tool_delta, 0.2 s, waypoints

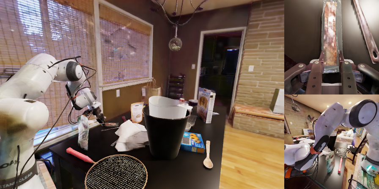R -325 514 1135, 45 89 2, 5 0 -100, 26. Camera 532, 0 21 98, 100 -1 0

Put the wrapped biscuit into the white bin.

R526517471501492494474
